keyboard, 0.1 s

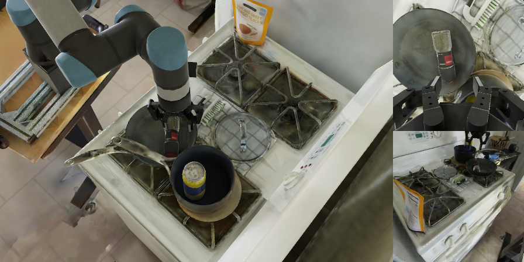R -50 830 442, 3 100 -7, 99 -4 -11, 50. Camera 1009, 0 89 45, 100 0 0

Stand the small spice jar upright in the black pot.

> x1
